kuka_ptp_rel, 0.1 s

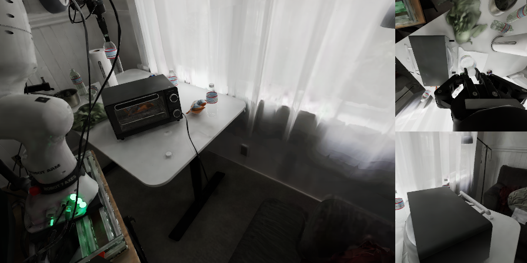R joints 51 27 10 -69 -6 95 70, 378 580 411, 0 -1 -100, 16 99 -1, 27. Camera 145 -581 632, 42 66 -63, 81 -58 -6

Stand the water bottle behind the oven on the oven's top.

PTP_REL {A1 -0.74, A2 -2.64, A3 -0.14, A4 -3.53, A5 0.46, A6 0.86, A7 -0.76}
GRIP(0.0)
